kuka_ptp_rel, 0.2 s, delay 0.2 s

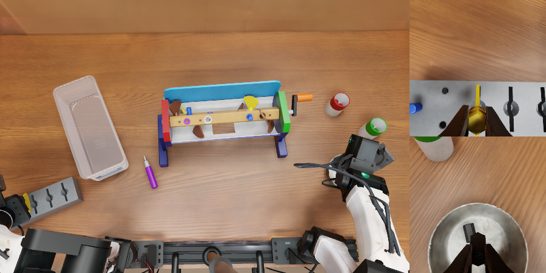R joints -19 65 29 -28 22 35, 217 -395 92, 30 -51 -81, -86 -51 0, 13. L joints 79 80 50 -38 28 50, 139 525 127, 53 20 -82, 37 -93 1, 13. Camera 29 40 917, 33 -1 -94, -2 -100 1

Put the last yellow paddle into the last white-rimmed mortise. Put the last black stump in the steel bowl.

R: PTP_REL {A1 0.16, A2 -0.09, A3 0.00, A4 -0.12, A5 0.09, A6 0.16}
R: GRIP(6.5)
L: GRIP(0.0)
